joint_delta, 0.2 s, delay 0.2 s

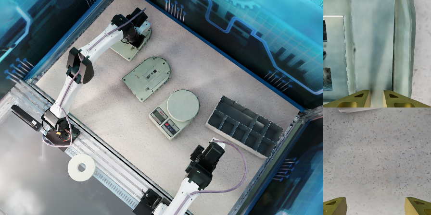R joints 0 72 60 -53 0 1, 291 -305 152, 41 0 -91, 0 -100 0, 43. L joints -3 145 136 -67 0 -4, 542 275 54, 22 1 -97, 2 -100 0, 9. Camera 138 -195 1281, 17 13 -98, 62 -79 0

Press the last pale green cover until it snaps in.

R500500500500500500501 L500510477510502501499
